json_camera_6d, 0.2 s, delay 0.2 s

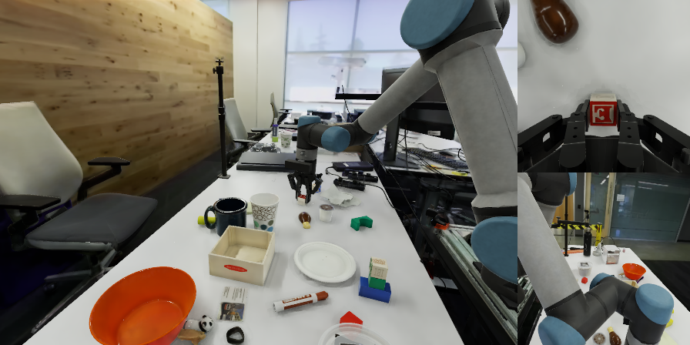R 169 93 953, -1 94 33, -83 -19 52, 28. Camera 437, 1 -94 -34
{"arm": {"position": [0.169, 0.093, 0.953], "rotation": [-0.555, 0.272, -0.786, -0.832, -0.195, 0.520], "gripper": 0.028}}

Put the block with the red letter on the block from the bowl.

{"arm": {"position": [0.170, 0.063, 0.937], "rotation": [-0.555, 0.271, -0.787, -0.832, -0.193, 0.520], "gripper": 0.000}}
